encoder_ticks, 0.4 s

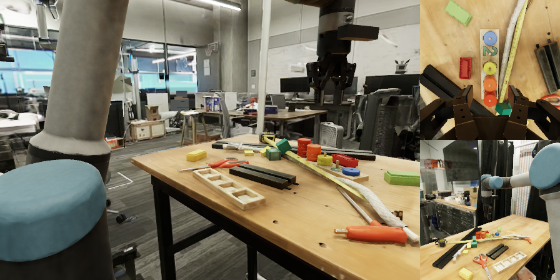R joints -194 -75 80 -95 -90 96, 613 -19 187, -1 0 -100, -94 35 1, 51. Camera -15 -306 218, 62 76 -21, 77 -64 -2
-165,1196,2961,969,1025,3137,51

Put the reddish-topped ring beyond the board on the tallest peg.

-165,1192,2957,970,1025,3137,51
